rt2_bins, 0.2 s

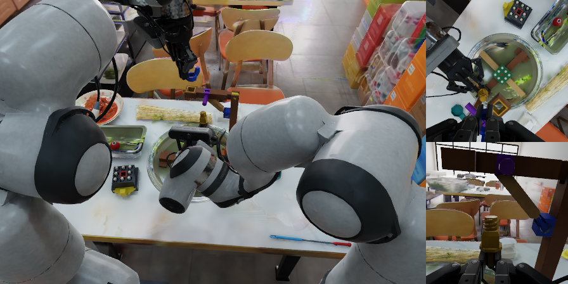R 520 81 249, 97 -12 -20, -11 -99 9, 15. L 531 134 452, -5 -5 -100, 78 62 -7, 9. Camera -120 -2 952, 63 5 -78, 8 -100 0

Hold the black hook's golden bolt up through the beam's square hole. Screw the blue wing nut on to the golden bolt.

0 136 137 129 131 112 133 253 128 129 128 128 128 127 255
